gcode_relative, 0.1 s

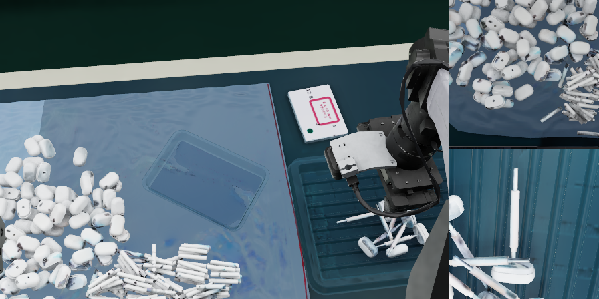R 391 -264 104, -2 13 -99, 99 12 0, 86. L 274 229 312, 45 0 -90, 0 -100 0, 94. Camera 55 -13 805, 51 -5 -86, -9 -100 0

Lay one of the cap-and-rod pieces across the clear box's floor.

T1 G91 G1 X-0.9 Y0.1 Z-7.6 A0.0 B0.0 C0.0 S75.8
